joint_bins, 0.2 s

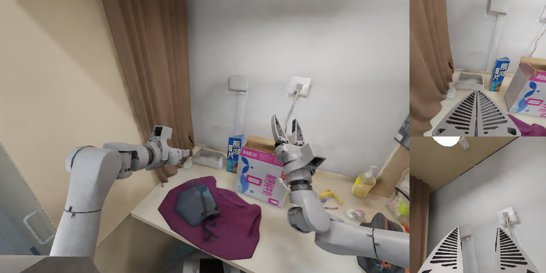R joints -60 -62 -69 -102 27 60 -63, 344 -278 411, 86 -6 51, 7 -97 -24, 79. L joints 79 10 -1 -137 -17 79 -13, 358 101 261, 79 -41 -45, -40 -91 12, 0. Base. Camera -241 24 647, 89 0 -46, 0 -100 0

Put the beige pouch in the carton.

74 128 176 128 112 134 127 179 128 128 128 128 128 128 128 0 128 128 128
